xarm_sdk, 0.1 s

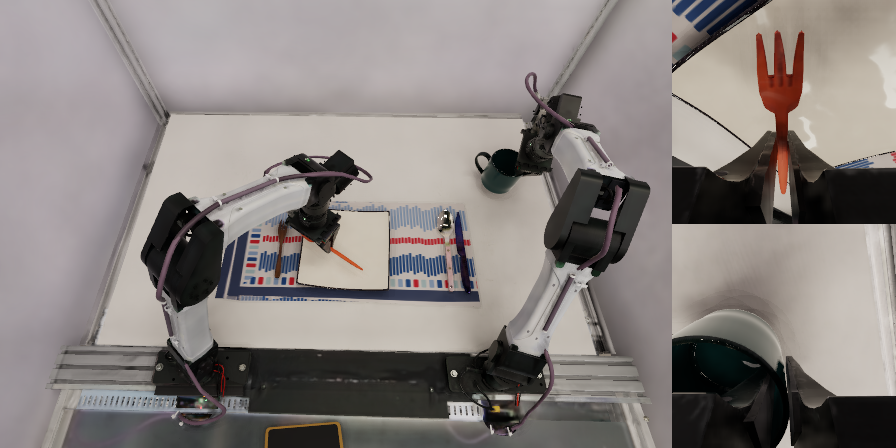R 486 -438 81, 51 -14 -85, -25 -97 0, 8. L 261 54 80, 4 7 -100, 83 -55 -1, 6. Camera -124 16 842, 50 2 -87, 2 -100 -1
right.set_servo_cartesian([485.5, -437.7, 80.5, 179.7, -32.1, -14.4])
right.set_gripper_position(85)
left.set_servo_cartesian([260.7, 54.2, 80.3, -179.7, -4.4, 56.4])
left.set_gripper_position(64)

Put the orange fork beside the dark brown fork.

right.set_servo_cartesian([449.6, -384.7, 106.8, 178.9, -34.5, -23.2])
right.set_gripper_position(0)
left.set_servo_cartesian([275.8, 113.1, 75.9, -179.2, -3.8, 31.7])
left.set_gripper_position(0)
